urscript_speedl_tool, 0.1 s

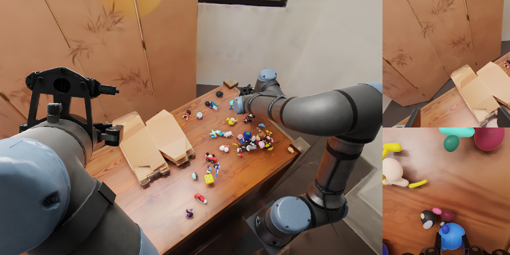R 331 996 743, 0 100 0, 55 0 83, 25. L -213 368 258, -27 68 68, 96 28 11, 87. Camera 1033, 0 83 56, 100 0 0

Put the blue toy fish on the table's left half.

speedl(in_tool([-0.008, -0.003, -0.051, -0.01, 0.02, 0.00]), a=5) # right
rq_move(255) # right
speedl(in_tool([0.000, 0.000, 0.000, 0.00, 0.00, 0.00]), a=5) # left
rq_move(0) # left
